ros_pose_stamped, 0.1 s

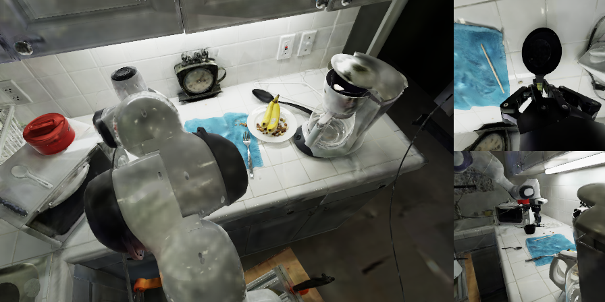R 651 -29 62, 8 -3 -100, 34 94 0, 20. Camera 20 -25 817, 51 -24 -83, -46 -89 -2
pose: {position: {x: 0.6508, y: -0.0292, z: 0.0621}, orientation: {x: 0.174, y: 0.984, z: -0.008, w: 0.043}}
gripper: {position: 0.0196}

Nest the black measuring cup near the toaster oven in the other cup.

pose: {position: {x: 0.6499, y: -0.0301, z: 0.0622}, orientation: {x: 0.175, y: 0.984, z: -0.007, w: 0.041}}
gripper: {position: 0.0000}
